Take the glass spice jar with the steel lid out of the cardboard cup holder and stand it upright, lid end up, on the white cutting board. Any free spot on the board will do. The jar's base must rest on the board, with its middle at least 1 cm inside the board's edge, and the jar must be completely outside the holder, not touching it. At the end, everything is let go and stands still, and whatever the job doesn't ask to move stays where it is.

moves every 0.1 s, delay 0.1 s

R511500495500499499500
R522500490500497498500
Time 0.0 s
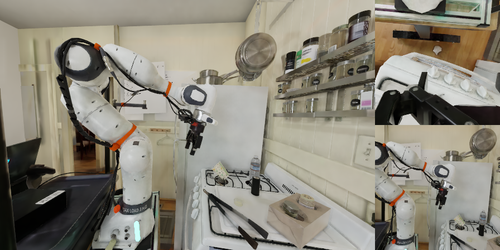C505 R502550399473596498473495596087e411467357

R536500484501496497500
R545499479501495497500
R549499477501494498500
R551499477501494498500
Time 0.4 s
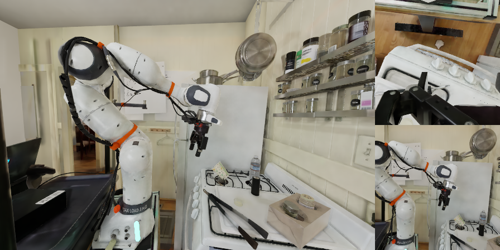C505 R510551396477597498470495595087e415465358

R552499477500494498500
R553499477500494498500
R542498482500495499500
R542498481500494499500
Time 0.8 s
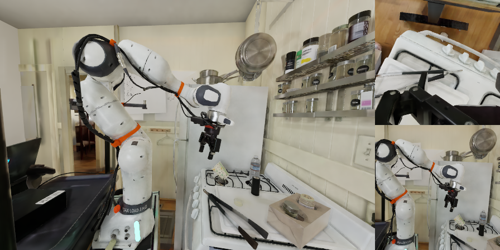C505 R523551390480598498466494594087e424461360

R544499480500494498500
R549499478500493497500
R540499481500495498500
R541500480500495498500
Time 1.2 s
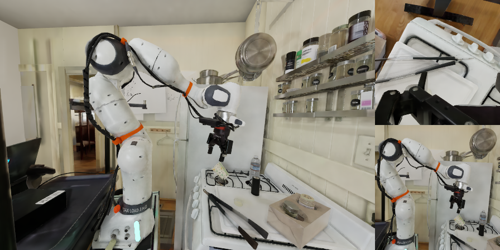C505 R534552385482598498461495592087e432458362

R544500479500494497500
R549500477500493497500
R540500480500494498500
R542501479500495498500
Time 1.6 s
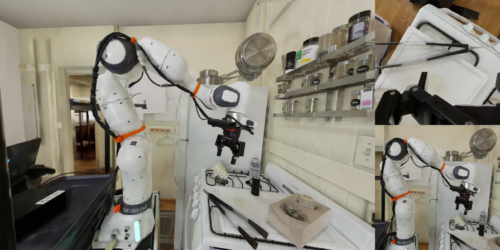C505 R545552380485599499457495590087e440457363

R544502478499494497500
R549503476499494497500
R540502480499495498500
R542503480500494498500
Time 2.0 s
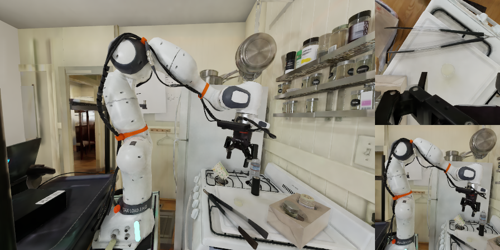C505 R556553375488599499453495588087e449456364

R544504479500494497500
R549504476500493497500
R540503480500495498500
R542505479500495498500
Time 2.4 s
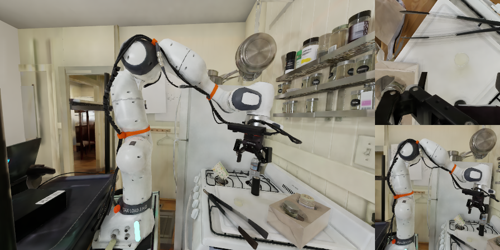C505 R567555370491600499449496586087e457456366

R544506480500494497500
R549507479501494497500
R540506483501495498500
R541509483501495498500
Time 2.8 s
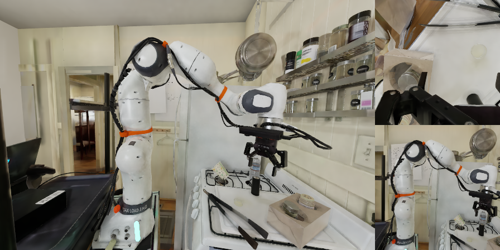C505 R578557365493600498445498584087e466457367

R544511484502494497500
R546512483503494497500
R540511485503495497500
R536512487503496498500
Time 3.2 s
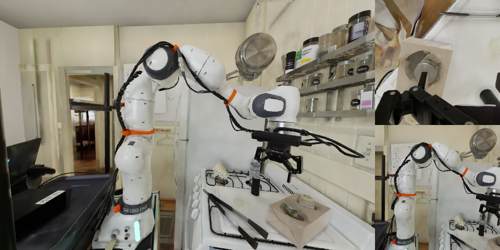C505 R588560360496600497441500581087e475460367

R532512489502496498500
R528511491502496498500
R525509493502497498500
R522508494503497498500
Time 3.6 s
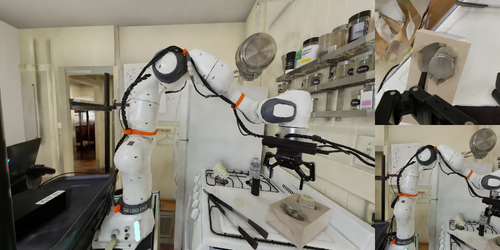C505 R595564356497600498439500579087e482462368

R518505495503498498500
R515504495502498498500
R513504496502498498500
R512505497502498498500
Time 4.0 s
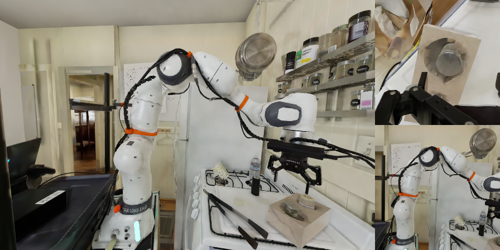C505 R599566355498600498438501578087e486464368

R512506497502498499500
R512506497502498499500
R511504497502498499500
R509502498502499499500
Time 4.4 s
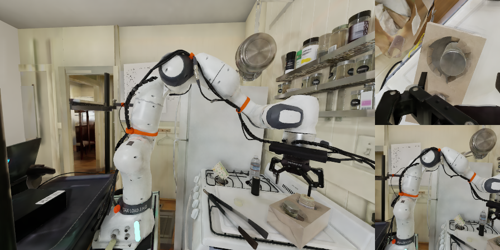C505 R600568354499600498437501578087e487465368

R508500498503499499500
R507499499503499499500
R506499499502499499500
R506499499
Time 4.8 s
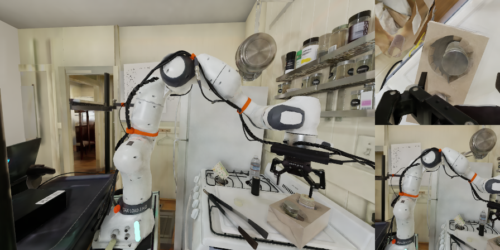C505 R601569354499600498437501578087e489465368

R505499499
R504500499
R502500500
hold
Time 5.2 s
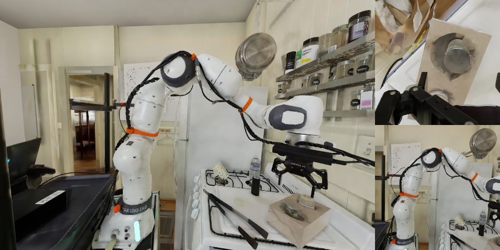C505 R602569354500600500436500577087e489466368

hold
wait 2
R498508500502500501500
R498515499504500503500
R497524498506500505500
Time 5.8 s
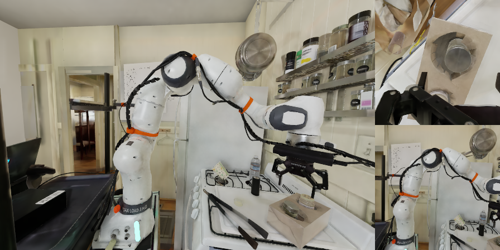C505 R603569354499600501436499577087e490466368

R496528498506500506500
R497527499505500507500
R498520501504500506500
R498515503503500505500
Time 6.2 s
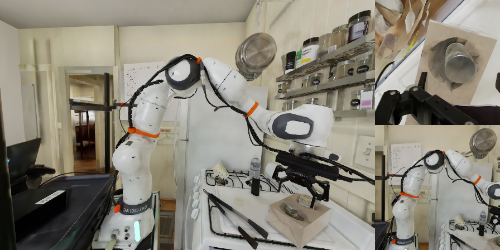C505 R602577353495600506437492577087e494468367

R497511504503499504500
R496509504503499504500
R495508503503500504500
R496506503503500504500
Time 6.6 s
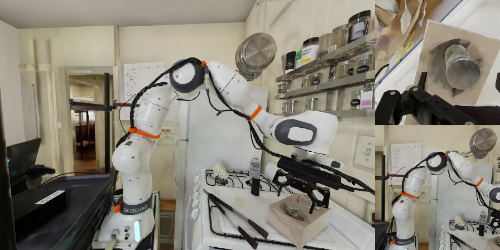C505 R602582354493599508437489577087e497470367

R496506502502500503500
R496507503
R496505503
R497503503
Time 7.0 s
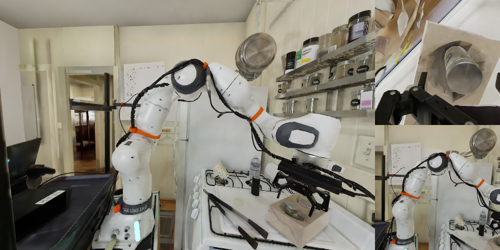C505 R602584354491599510437487576087e498471367

R497501502
R497500502
R498499502
R498499502
R498499501
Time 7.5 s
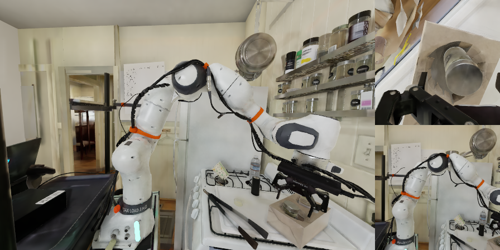C505 R601585354491599510437486576087e499472367

R497499501
R497499501
R498499501
hold
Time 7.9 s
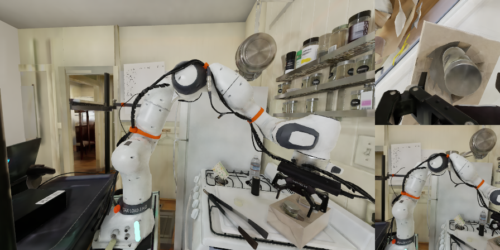C505 R601585354490599510437486576087e499472366

hold
hold
hold
R499500499500500500460
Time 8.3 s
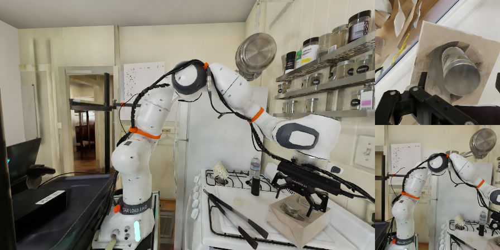C505 R601585355490599511437485576087e499472366

R499500499500500500460
R499500499500500500460
R499500500500500500460
R500500500500500500460
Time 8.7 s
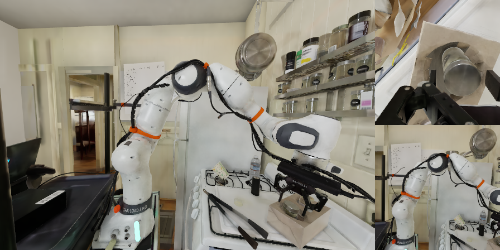C505 R601585354490599511437485576061e499472366

R500500500500500500460
R500500500500500500460
R500500500500500500460
R500500500500500500460
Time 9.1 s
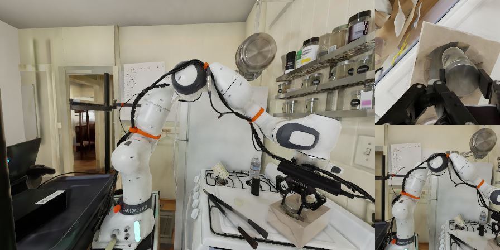C505 R601584354490599511437485576044e499472366

R500500500500500500460
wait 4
R501492497
R503484494
R506468491
R508454489
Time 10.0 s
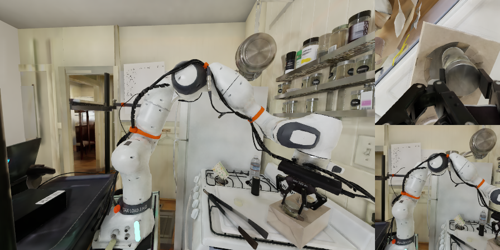C505 R601583354489599511437485576044e499471366

R508444489
R507439489
R500442497497499499490
R494447505496499498490
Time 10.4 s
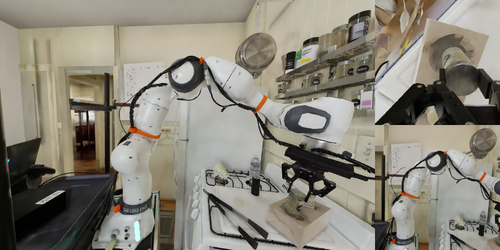C505 R603568352490599513437484576044e496470365

R485460517494500498490
R478470527494501498490
R478481526494501498490
R472492530494502498490
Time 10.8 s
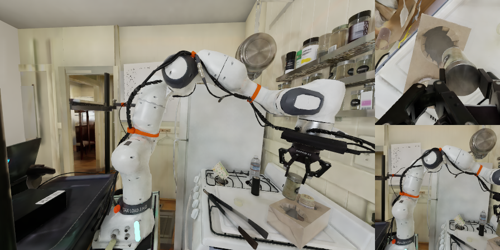C505 R602556357492599511435486575044e490466366

R470498531494502497490
R470501531494502496490
R471510531494502495490
R471517530493502495490
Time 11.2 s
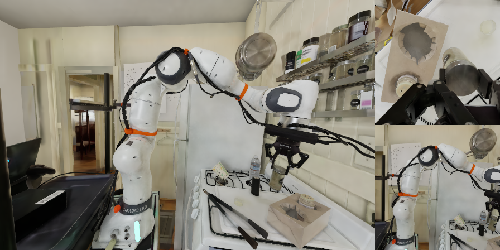C505 R595554368492599509435488575044e483463368

R473523528494502495490
R478532521494502494490
R483539514494502494490
R487539507494503494490
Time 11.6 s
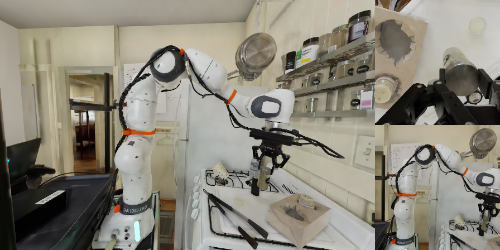C505 R589561378494600505435492575044e478460370

R491540503495502495490
R494536500495502495490
R497529499496502495490
R500526498496502496490
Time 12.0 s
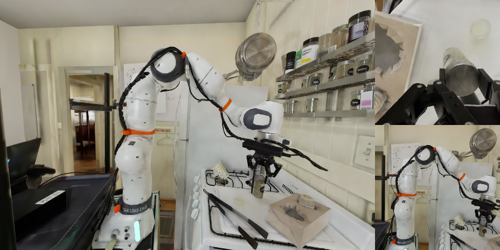C505 R585573379497600503435496576044e477460370

R502523499497502497490
R503521499497501497490
R504516499497501497490
R503513500497501497490
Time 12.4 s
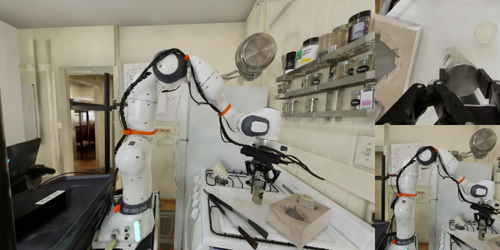C505 R585579379497600502435497576044e479461371

R503511500498501497490
R503511500498501497490
R503510500498501497490
R503511500498501497490
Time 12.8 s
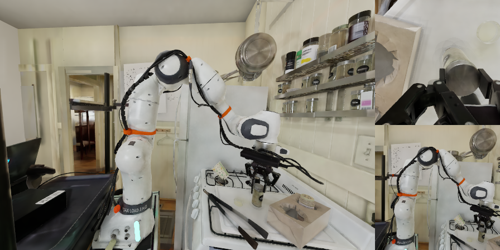C505 R585582379498600502435497576044e480462371

R503512500498501497490
R503510500498501497490
R503507500498501498490
R503504501498501498490
